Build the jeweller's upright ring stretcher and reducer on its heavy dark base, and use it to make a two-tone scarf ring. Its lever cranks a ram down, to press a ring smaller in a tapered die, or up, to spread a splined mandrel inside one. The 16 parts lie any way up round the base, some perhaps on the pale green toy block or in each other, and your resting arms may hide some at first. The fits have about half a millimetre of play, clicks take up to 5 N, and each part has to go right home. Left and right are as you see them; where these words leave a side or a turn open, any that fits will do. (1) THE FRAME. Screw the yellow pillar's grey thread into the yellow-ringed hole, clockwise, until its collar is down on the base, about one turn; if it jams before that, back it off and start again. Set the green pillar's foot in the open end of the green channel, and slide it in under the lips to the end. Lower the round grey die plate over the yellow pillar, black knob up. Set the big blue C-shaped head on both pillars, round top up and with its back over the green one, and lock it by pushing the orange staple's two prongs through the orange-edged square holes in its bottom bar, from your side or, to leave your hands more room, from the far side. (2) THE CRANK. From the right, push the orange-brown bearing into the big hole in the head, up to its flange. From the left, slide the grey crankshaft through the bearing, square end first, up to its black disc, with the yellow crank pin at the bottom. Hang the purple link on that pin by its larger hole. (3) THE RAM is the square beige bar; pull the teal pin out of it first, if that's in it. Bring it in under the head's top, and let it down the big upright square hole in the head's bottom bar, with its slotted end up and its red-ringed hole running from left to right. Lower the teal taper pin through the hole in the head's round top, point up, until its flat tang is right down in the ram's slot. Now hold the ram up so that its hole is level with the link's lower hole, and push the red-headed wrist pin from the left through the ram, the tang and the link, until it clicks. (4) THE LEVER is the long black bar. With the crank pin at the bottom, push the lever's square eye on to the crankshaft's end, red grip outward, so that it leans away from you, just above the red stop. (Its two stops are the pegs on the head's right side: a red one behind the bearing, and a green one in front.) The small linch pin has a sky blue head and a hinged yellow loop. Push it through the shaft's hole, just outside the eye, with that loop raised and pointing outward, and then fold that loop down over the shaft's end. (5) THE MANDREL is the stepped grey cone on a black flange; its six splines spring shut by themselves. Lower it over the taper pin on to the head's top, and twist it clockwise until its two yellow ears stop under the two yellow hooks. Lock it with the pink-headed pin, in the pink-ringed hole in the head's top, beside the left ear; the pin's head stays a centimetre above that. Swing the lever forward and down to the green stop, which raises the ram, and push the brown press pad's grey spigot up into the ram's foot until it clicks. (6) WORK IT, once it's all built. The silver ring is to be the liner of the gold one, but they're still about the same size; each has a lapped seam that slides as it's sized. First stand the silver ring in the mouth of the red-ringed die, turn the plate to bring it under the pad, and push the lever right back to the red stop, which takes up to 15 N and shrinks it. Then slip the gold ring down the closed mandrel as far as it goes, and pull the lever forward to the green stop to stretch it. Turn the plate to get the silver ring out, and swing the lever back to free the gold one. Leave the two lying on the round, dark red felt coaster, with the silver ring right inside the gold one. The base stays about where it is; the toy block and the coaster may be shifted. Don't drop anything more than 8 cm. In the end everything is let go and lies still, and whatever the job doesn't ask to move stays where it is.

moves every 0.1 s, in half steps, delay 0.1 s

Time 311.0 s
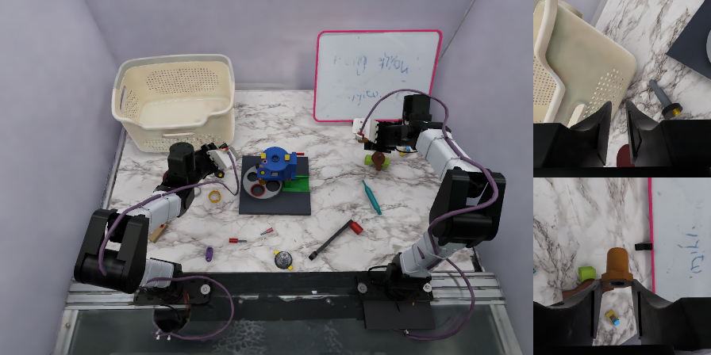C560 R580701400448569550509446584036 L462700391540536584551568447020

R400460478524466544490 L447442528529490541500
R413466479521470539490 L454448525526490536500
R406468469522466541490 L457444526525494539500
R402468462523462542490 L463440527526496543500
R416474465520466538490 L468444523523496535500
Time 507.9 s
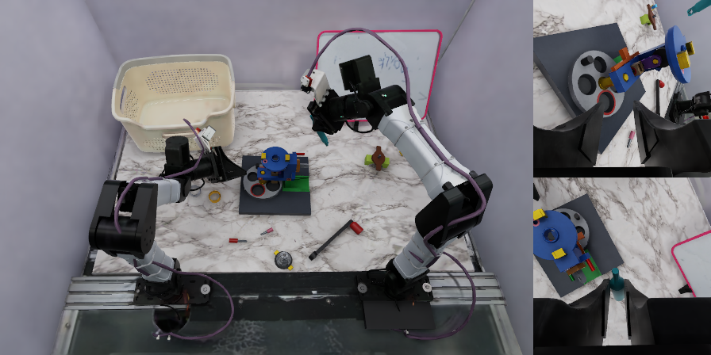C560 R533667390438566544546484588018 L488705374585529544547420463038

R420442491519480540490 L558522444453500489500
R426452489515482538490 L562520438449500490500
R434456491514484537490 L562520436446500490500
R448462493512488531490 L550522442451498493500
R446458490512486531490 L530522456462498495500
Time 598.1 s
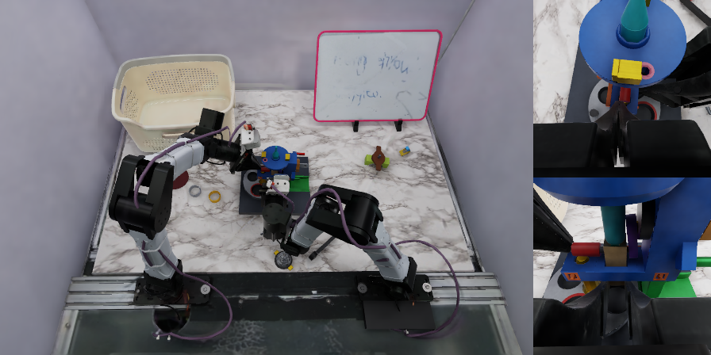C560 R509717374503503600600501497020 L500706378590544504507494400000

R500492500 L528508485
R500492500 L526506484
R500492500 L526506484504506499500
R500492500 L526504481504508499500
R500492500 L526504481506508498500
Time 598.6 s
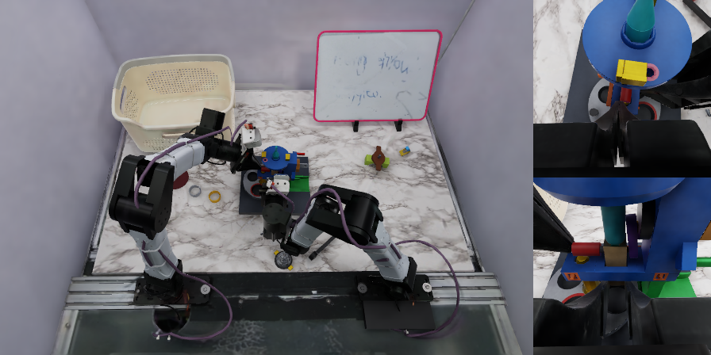C560 R509717374503503600600501497020 L500706378589545505509493401000

R500492500 L526504481506508498500
R500492500 L524504483506508498500
R499492498 L524504483503508498500
R499492498 L524504483503508498500
R499492498 L524502483503508498500
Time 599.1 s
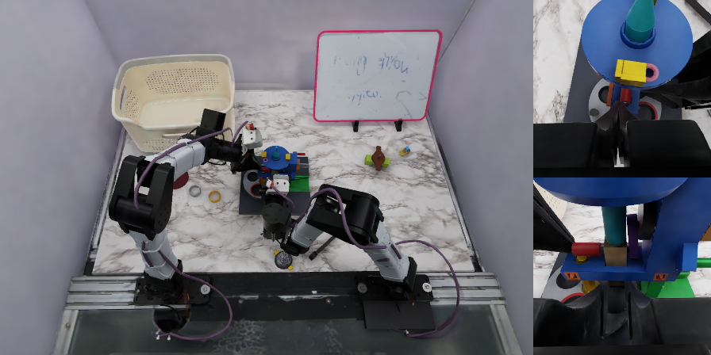C560 R509718374503503600600499497020 L500707378589545506509494401000

R500492500 L523502484503508498500
R500492500 L523502484503508498500
R500492500 L523502484502508496500
R498492501 L523502484502508496500
R498492501 L524502483502508496500
R498492501 L524502483502508496500
R497492500 L512500489502508496500
R497492500 L501500494502508496500
R498492501 L496500498502506496500
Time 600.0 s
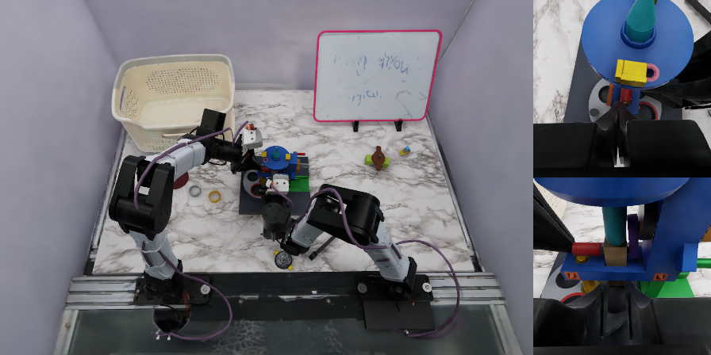C560 R509718374503503600600499497020 L500707378589546506509495401000

R498492501 L494500499502506496500
R499496498 L490498497502506496500
R498498497 L490498493499506496500
R498498497 L492500489499506496500
R502500499 L494504485499506496500
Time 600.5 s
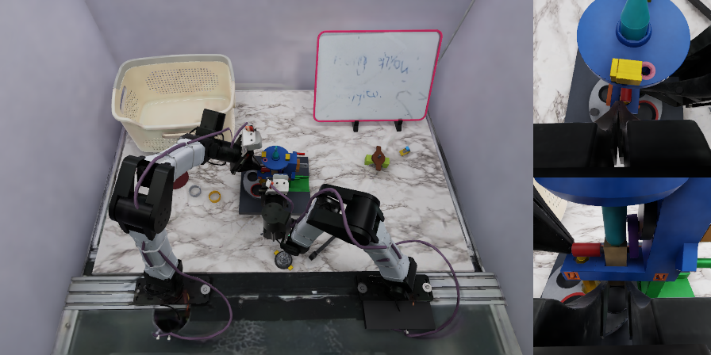C560 R509717374503503600600499498020 L500707378589545504507496400000

R502502499 L496508484
R503504500 L496508484
R502506503 L496508484
R502506503 L495506486
R501506502 L496504488
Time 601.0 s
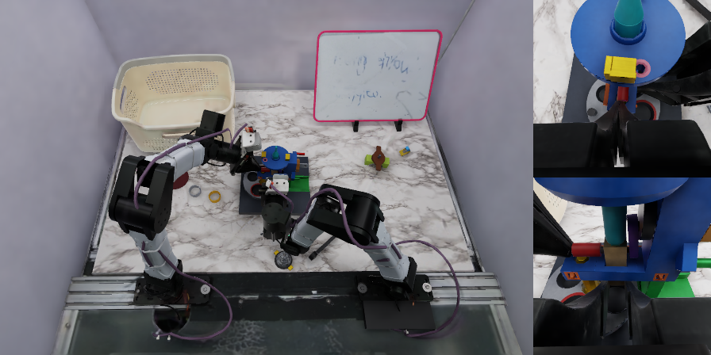C560 R509717374503503600600499498020 L500707377589545504506496400000

R500506500 L496504488
R500506500 L496504488
R500506500 L496502491
R500506500 L497500495
R500506500 L497500495
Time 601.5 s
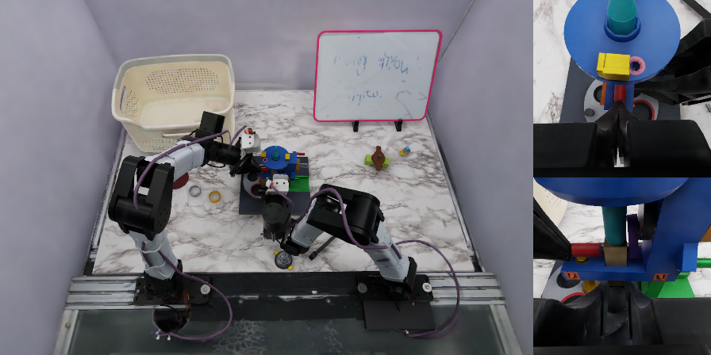C560 R509717374502503600600499498020 L500708376590544503505496400000

R500506500
R500506500
R500506500
R501506502
R500506500
R500506500
R500506500
R500506500
R501506502 L503498500
R500508500 L506498501
R500508500 L512496499499502498500
R500510500 L515494497499504498500
R500510500 L518490494499506496500
R500510500 L523488491499508496500
R500508500 L526486491500508493500
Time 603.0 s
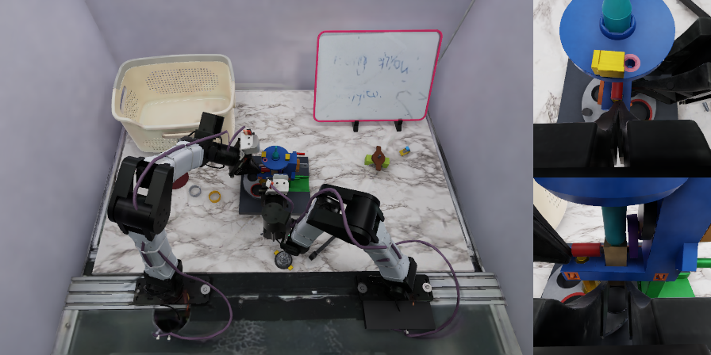C560 R509717374502503600600499498020 L500707375590543502504495400000

R500506500 L529486492500508493500
R500508500 L529484492500508493500
R500510500 L532482489500510493500
R501508502 L535482490500510493500
R501506502 L535482490499510491500
R500504500 L535482490500510490500
L535482490500510490500
R500502500 L525486494501508494500
L519488499501506494500
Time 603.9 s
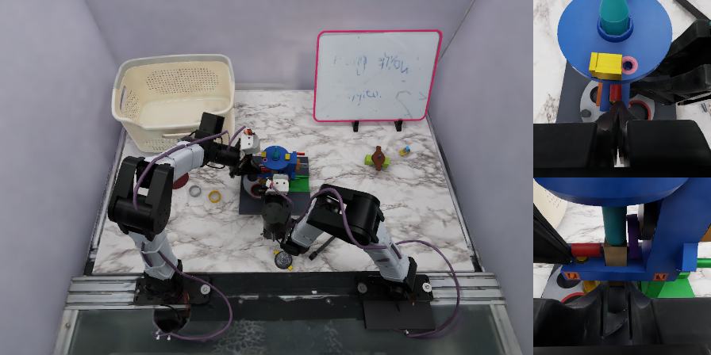C560 R509717374502503600600499498020 L500707375590543501504495400000

L514490502502504496500
L512492503500502497500
L507494507502500499500
L501496509
R500500500 L498498511501498502500
L498500511502498503500
L498500511
L499500513
L499498513
L499498513
L499498513
L499498513
L499498513
L501498512
L501498512
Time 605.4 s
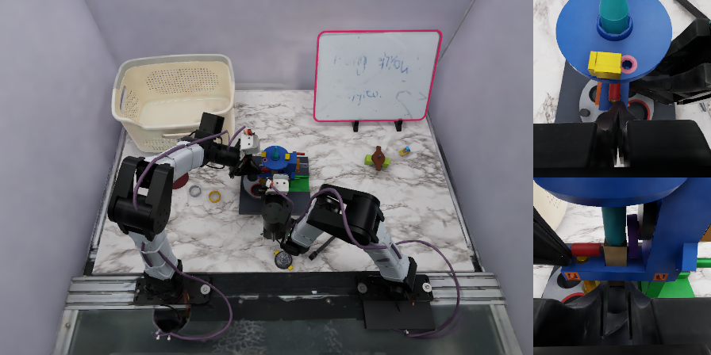C560 R509717374502503600600499498020 L500708375590544502504495400000

L501498509
L502500506
hold
hold
hold
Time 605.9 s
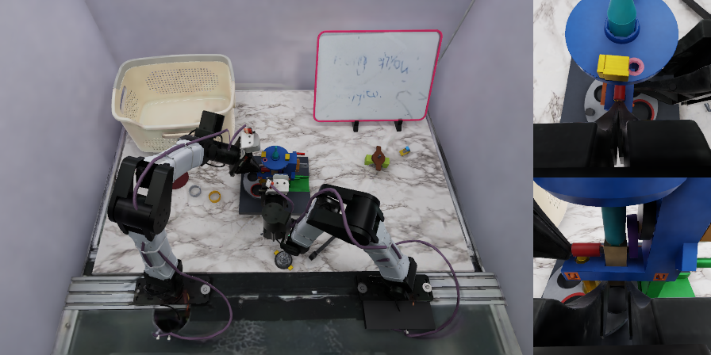C560 R509717374502503600600499498020 L500707376590544503505496400000

hold
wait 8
R501506502500500500500 L505500497
R503510500 L509500496499502498500
R504514499500500497500 L508500494
R503518498499500496500 L508500494498502497500
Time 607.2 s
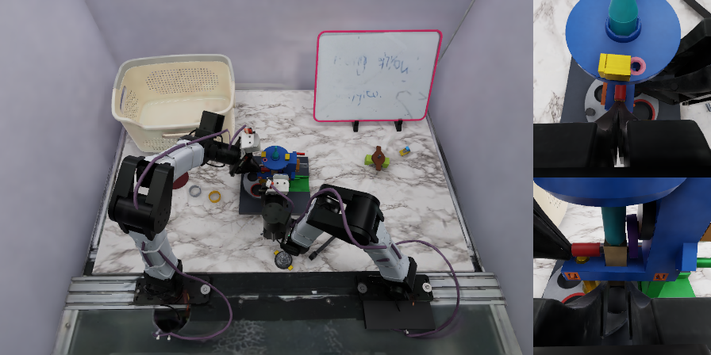C560 R509717374502503600600500498020 L500707377590544503505496400000

R505520497498500494500 L506500495
R505524497497500492500 L507498493
R508528497496500491500 L507500493
R508530497496500491500 L507498490498504497500
R509532496495500489500 L509498489
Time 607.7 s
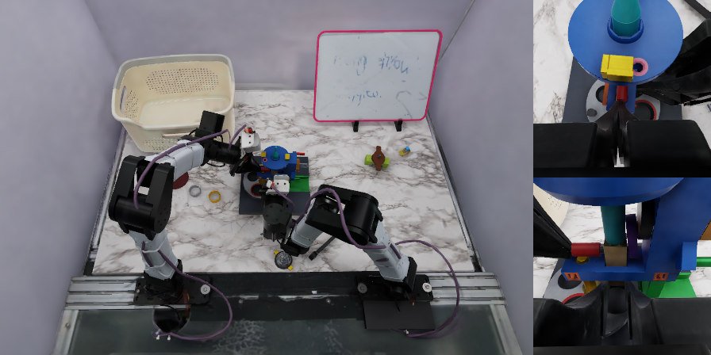C560 R509717374502502600600501498020 L500707377590544503505497400000

R509532496495500489500 L511498487498504497500
R509532496493500487500 L512498489498504497500
R509532496493500487500 L513498488497504495500
R508526497496500491500 L513498488497504495500
R505520497497500492500 L513498488497504495500
R503514498497500495500 L515496487497506495500
R502508499498500497500 L515496487497506495500
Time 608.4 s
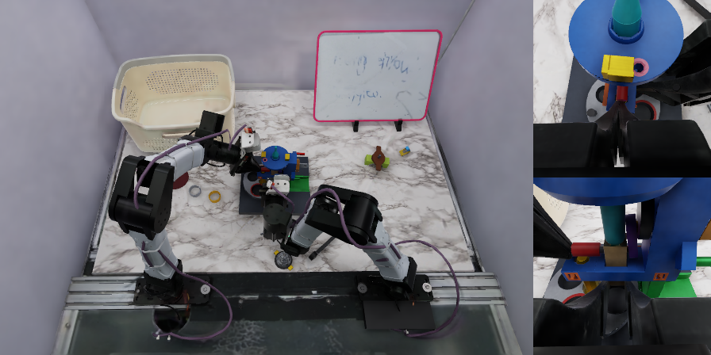C560 R509717375502502600600501498020 L500707377590544503505497400000

R501506502 L518494484498508494500
R500502500499500498500 L520494483498508494500
L525492480497510492500
L528490477497512492500
L532488477497512490500
L534486476497514490500
L536486474497514490500
R500504500 L537484473497514490500
L536484474497514490500
R498502501 L536484474497514490500
L528488480499510491500
L521492485498508494500
R499504498 L515494487498506494500
L513494488499506496500
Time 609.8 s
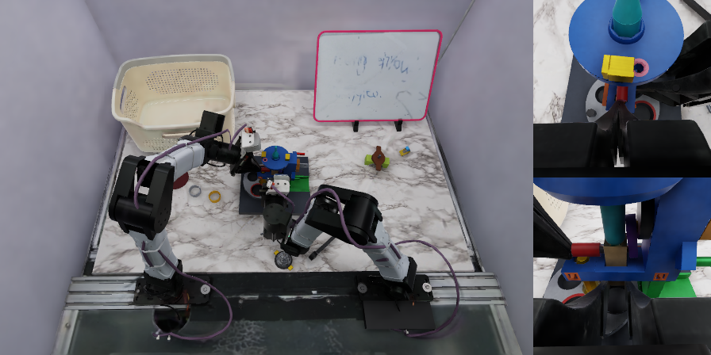C560 R509717375503502600600501497020 L500707377590544503506496400000

L510498490
L505500494499502498500
L499502496
L496504498500500500500
L496504498
L498504497
L498504497
L498504497
L498504497
L499504496
L499504496
L499504496
L499504496
L499504496
L499504496
L499504496
L499504496
R500504500 L497504495
R500506500 L493504497
R500508500498500497500 L493504497
R502510499 L495502496
R503512500498500494500 L495502496
R502514499498500494500 L495502496
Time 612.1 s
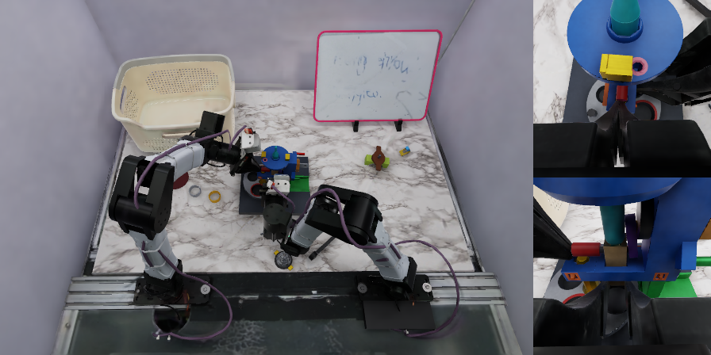C560 R509717375503502600600501497020 L500707377590544503505498400000

R504514499498500494500 L495502496
R503516498497500492500 L495502496
R503516498497500492500 L495502496
R503516498497500492500 L497502495
R504516499497500492500 L497502495
R504516499497500492500 L498502497
R504516499497500492500
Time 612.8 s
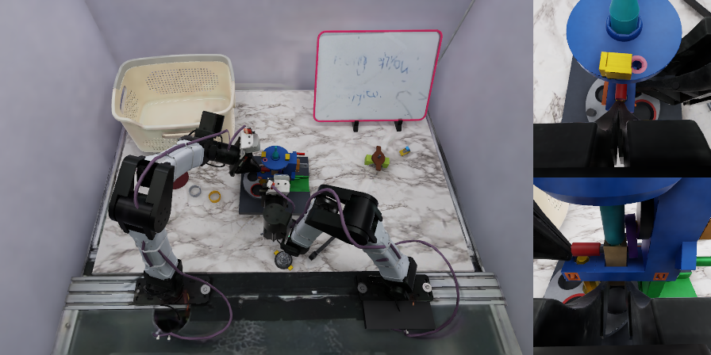C560 R509717375503502600600501497020 L500708377590544503505497400000

R503514498498498494500
R503514498498500494500
R503514498498500494500
R503514498498500494500
R504514499498500494500
R503514500498500494500
R504514499498500494500
R502514499498500494500
R502512499498500494500
R502512499498500494500
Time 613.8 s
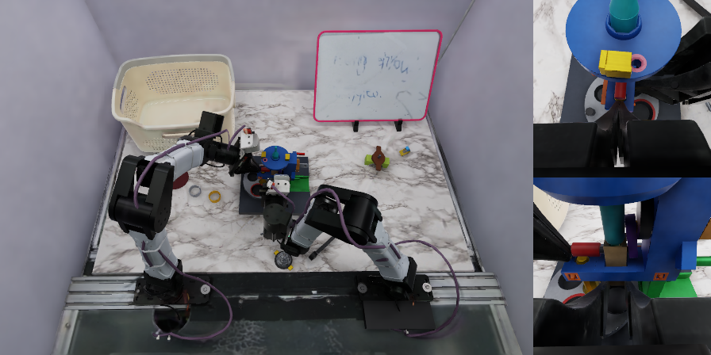C560 R509717375502502600600502497020 L499708377590544503505496400000

R503512498498500494500
R503510498498500494500
R504510499497500495500
R504510499497500495500
R504510499497500495500
